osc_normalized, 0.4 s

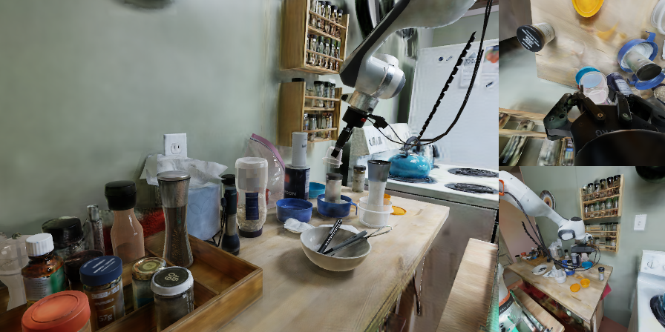R 552 -196 171, 38 13 -91, -35 94 -1, 54. Camera 94 733 317, 68 -71 -19, -72 -69 1

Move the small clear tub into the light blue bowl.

[0.188, 0.091, -0.163, -0.001, 0.000, -0.004, 0.65]
